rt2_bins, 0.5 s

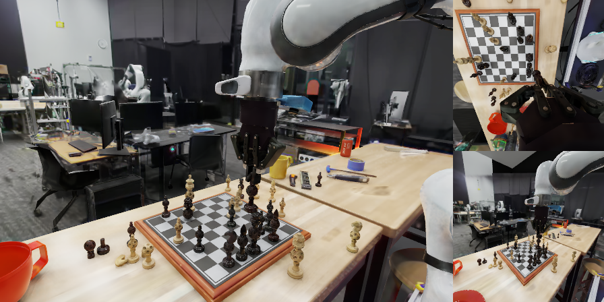R 354 94 237, 0 0 -100, -100 2 0, 12. Camera 28 472 418, 72 -65 -25, -66 -75 5

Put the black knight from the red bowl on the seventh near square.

0 139 71 136 128 128 128 254
